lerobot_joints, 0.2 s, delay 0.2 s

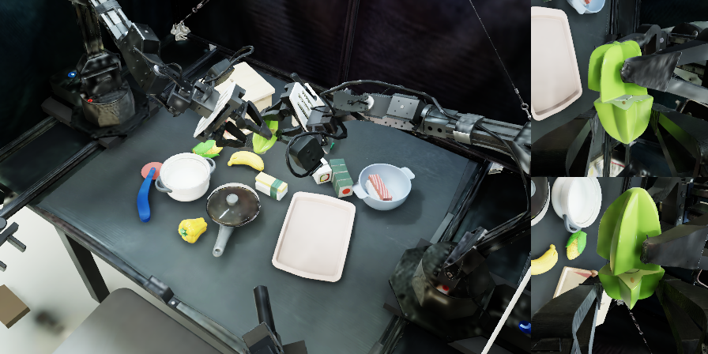R joints -7 -21 38 49 22 -153, -13 -51 264, -20 84 -51, -22 46 86, 43. L joints -21 7 6 59 47 -161, -55 -62 265, 39 -75 -53, 11 -53 84, 40. Camera -605 -449 915, 55 37 -75, 57 -82 1
{"right_j1.pos": -6.9, "right_j2.pos": -21.2, "right_j3.pos": 37.5, "right_j4.pos": 49.3, "right_j5.pos": 21.7, "right_j6.pos": -153.2, "right_grip.pos": 69, "left_j1.pos": -21.2, "left_j2.pos": 6.8, "left_j3.pos": 6.0, "left_j4.pos": 59.1, "left_j5.pos": 47.4, "left_j6.pos": -160.6, "left_grip.pos": 64}

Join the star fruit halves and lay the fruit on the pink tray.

{"right_j1.pos": -6.2, "right_j2.pos": -21.6, "right_j3.pos": 37.8, "right_j4.pos": 49.6, "right_j5.pos": 21.9, "right_j6.pos": -153.3, "right_grip.pos": 0, "left_j1.pos": -20.6, "left_j2.pos": 6.1, "left_j3.pos": 7.0, "left_j4.pos": 59.3, "left_j5.pos": 47.6, "left_j6.pos": -160.6, "left_grip.pos": 0}
